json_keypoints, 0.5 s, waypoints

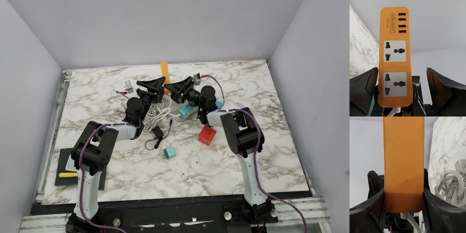R 523 -12 138, 63 77 7, 9 2 -100, 50. L 543 13 152, 91 -41 9, -10 -1 99, 76. Camera -3 -21 889, 45 -1 -89, -6 -100 -1
{"right": {"points": [447.3, -104.9, 130.0, 520.0, -12.8, 173.0, 526.1, -11.6, 103.1]}, "left": {"points": [434.0, 62.0, 141.6, 538.3, 13.0, 200.1, 547.9, 13.5, 104.5]}}

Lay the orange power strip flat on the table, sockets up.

{"right": {"points": [446.7, -104.9, 130.6, 521.7, -12.5, 151.4, 523.9, -12.2, 123.8]}, "left": {"points": [458.0, 52.6, 132.6, 563.5, 2.3, 187.4, 570.5, 3.6, 92.7]}}
